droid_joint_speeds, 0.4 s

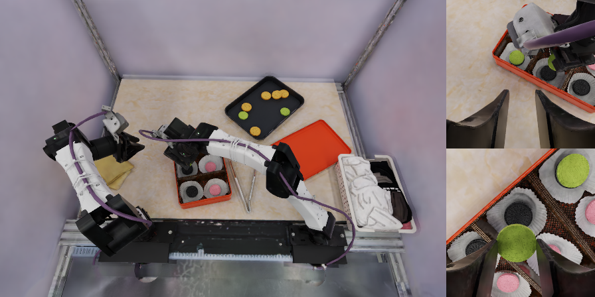R joints 64 134 124 -50 2 -1, 248 181 105, 22 43 -88, 89 -46 0, 43. L joints 39 68 65 -81 68 84, 236 313 253, 62 -69 -38, -75 -67 -1, 29. Camera -149 42 932, 48 0 -88, 2 -100 1

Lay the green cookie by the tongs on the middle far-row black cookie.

[0.00, 0.03, -0.22, 0.28, 0.00, 0.00, 0.62, 0.00, 0.00, 0.00, 0.00, 0.00, 0.00, 0.64]
